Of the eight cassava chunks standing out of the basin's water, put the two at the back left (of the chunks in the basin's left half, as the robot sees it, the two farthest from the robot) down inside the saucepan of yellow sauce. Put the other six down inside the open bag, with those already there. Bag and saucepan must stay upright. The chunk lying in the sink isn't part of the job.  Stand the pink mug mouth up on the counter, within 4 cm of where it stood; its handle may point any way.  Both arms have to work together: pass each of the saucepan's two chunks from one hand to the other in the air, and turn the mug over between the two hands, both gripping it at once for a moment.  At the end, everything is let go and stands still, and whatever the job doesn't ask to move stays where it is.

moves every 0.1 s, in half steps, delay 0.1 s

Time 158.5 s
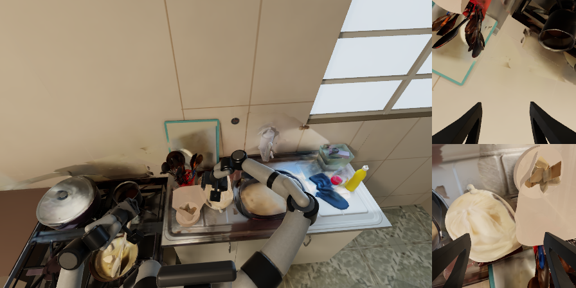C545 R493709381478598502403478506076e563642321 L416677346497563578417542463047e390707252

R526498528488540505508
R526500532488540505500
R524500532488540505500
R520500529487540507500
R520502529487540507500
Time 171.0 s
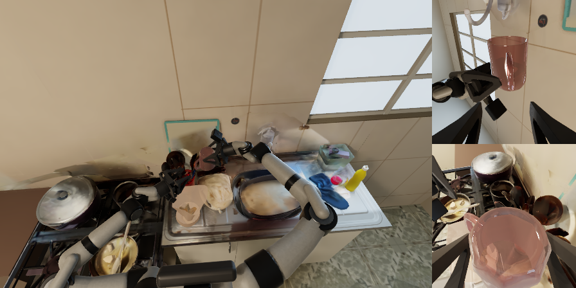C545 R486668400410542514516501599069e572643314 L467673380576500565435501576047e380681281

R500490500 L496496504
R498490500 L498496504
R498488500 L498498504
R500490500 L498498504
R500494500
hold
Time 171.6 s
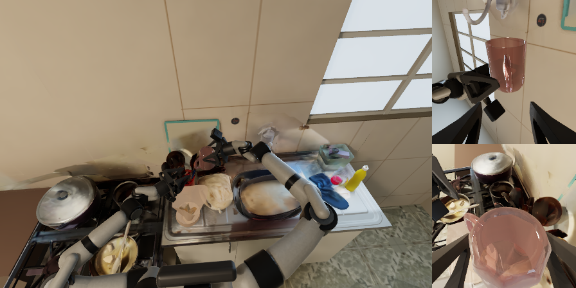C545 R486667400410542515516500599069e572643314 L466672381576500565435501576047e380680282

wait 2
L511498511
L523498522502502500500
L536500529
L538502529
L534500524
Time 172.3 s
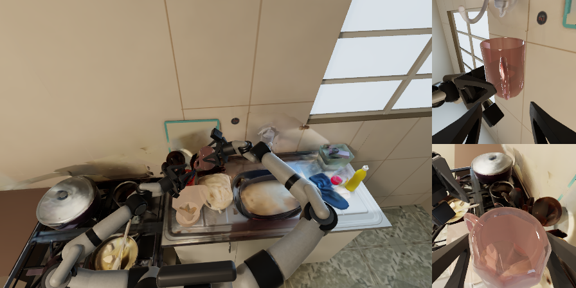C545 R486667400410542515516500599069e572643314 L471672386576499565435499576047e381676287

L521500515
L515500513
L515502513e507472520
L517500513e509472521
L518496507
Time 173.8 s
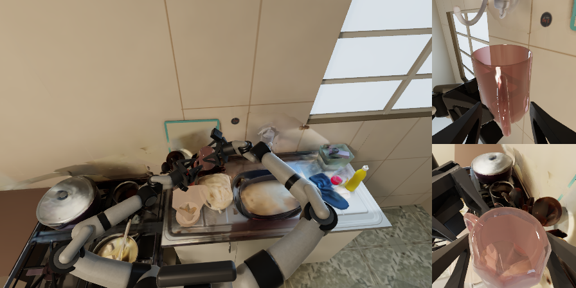C545 R486667400410542515516500599069e572643314 L479672393576499565435500576033e385667298

L500498498500500500467
L500498498500500500487
L500500500500500500493
L502500500500500500493
L502500498500500500493
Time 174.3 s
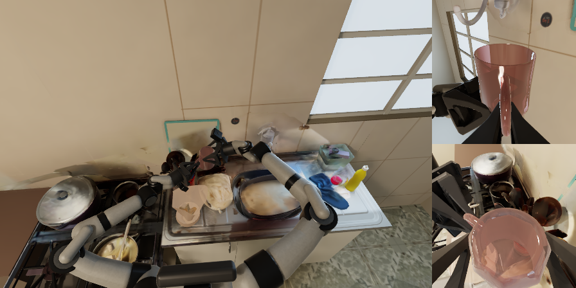C545 R486667400410542515516500599069e572643314 L479672393576499565435500576007e385667298

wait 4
R500500500500498500523
R500500500500498500523
R500500500500500502521
hold
hold
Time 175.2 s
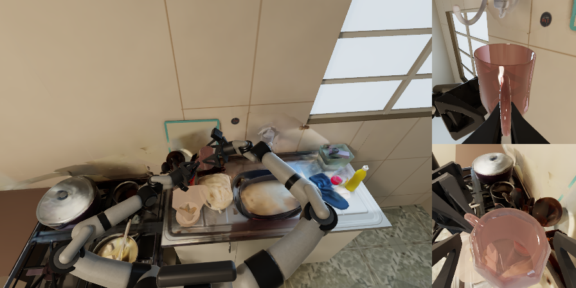C545 R486666400410542514515500599089e572643314 L479671393576499565435500576007e385667298

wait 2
R518478501
R534460502
R538458503
R536462504500494498500
R528472500498486498500
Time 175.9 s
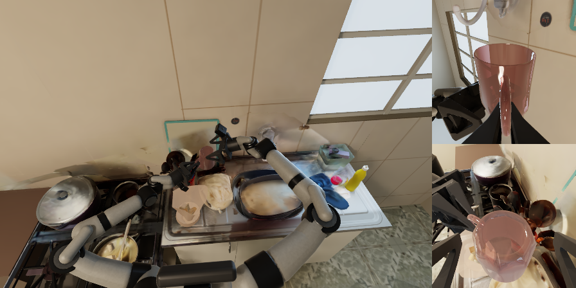C545 R491659400410541513513499599089e573642312 L479671393576499565435500576007e385667298

R526476504498488498500
R516484501498488500500
R508492501498494500500
R508494501500494500500 L498500502487500489493
R510494501498490498500 L498500502475500478493
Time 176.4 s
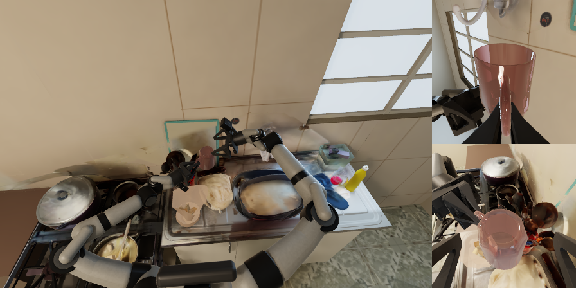C545 R495655401409541506506499600089e572641314 L479671393575499566434505575007e385667298

R512490503500490500500 L502502498474502476493
R510490503500490500500 L502500496475502478493e502492502
R510494501498490500500 L502500496473502478493e502492502
R510494503498490500500 L502494498475502478493
R504498500500492500500 L504496496453502459493
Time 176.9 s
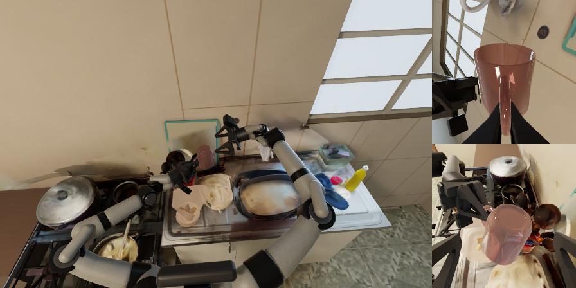C545 R498652401409542500499499600089e570641315 L478672394575499567438534570007e386666298

L504496496430502437493
L504498496421502428493
L502502496421502430493
L500498498421502430493
L498494502421500428493
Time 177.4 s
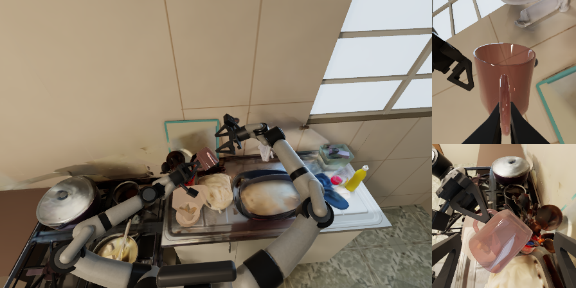C545 R498652401409542498497498600089e570642316 L479673393575500566477593527007e386668298

L498492504423500431493
L498496502421502430493
L498496502421500428493
L498496500421500428493
L498496500421502430493
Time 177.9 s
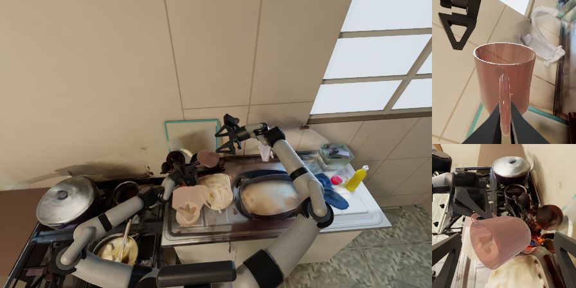C545 R498652401409542497496499600089e570642317 L479674393575500566544575451007e385670298

L500496500421502430493e498488498
L496490502421500428493e498482498
L498486500423498429493
L505486492459502459493
L502490496491502489493
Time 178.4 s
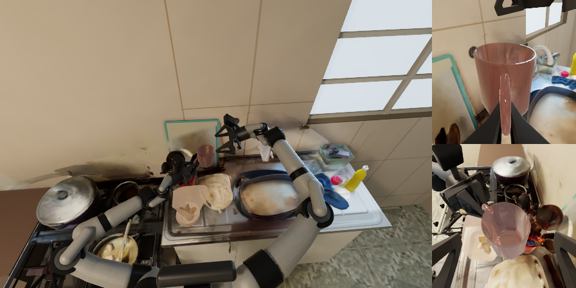C545 R498652401409542497496499600089e570642317 L479674394574501567567502426007e385669298

L500494498
L500494498
L500494498
L500494498
L500494498
hold
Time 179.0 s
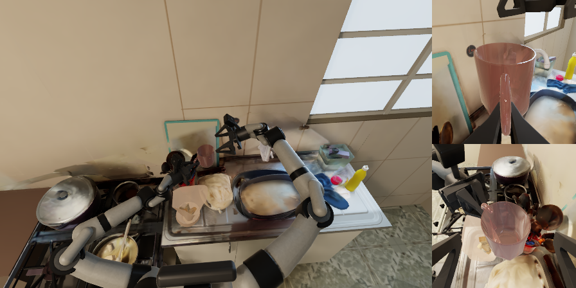C545 R498652401409542497496499600089e570642317 L479673394575501566566499425007e385669297

hold
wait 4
R488512499
R476524498500502502500
R464538498
R462542501
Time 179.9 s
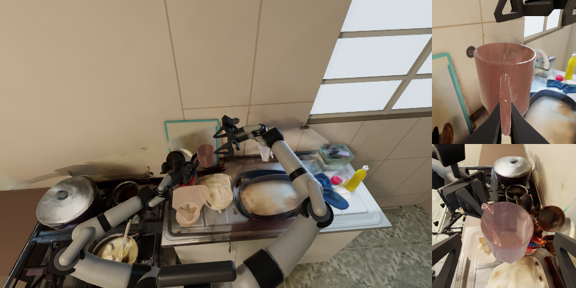C545 R494655400409541496495498600089e570643317 L479673393575500566566500425007e385669297

R470538504500504504500
R478520503
R482518503
R482516505502506502500
R480518503
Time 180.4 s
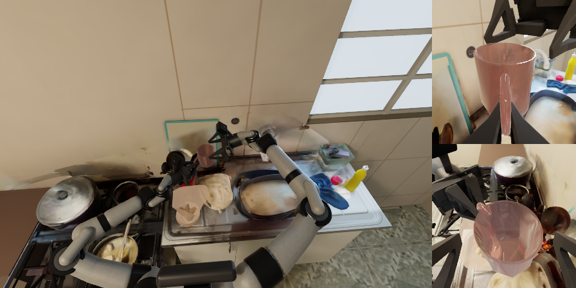C545 R490661400409540497496497600089e570645318 L479673393575500566566500425007e385669297

R484518503
R488512505
R486512503
R484514503
R486514503
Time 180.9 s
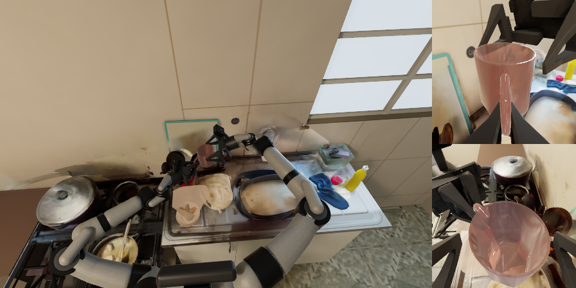C545 R487664400408540497496497600089e570646319 L479673393575500566566500425007e385669297

R490510503
R494506504
R494502504
R496504504
R496504506
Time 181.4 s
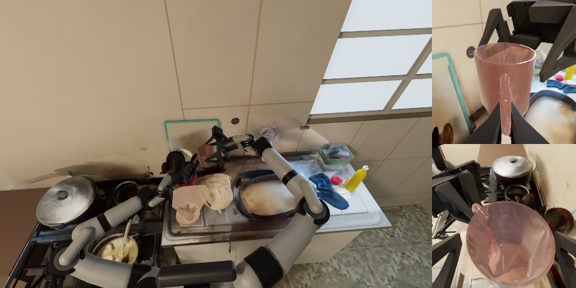C545 R486665400408540498496497600089e570646319 L479673393575500566566500425007e385669297

R498502502
hold
hold
hold
hold
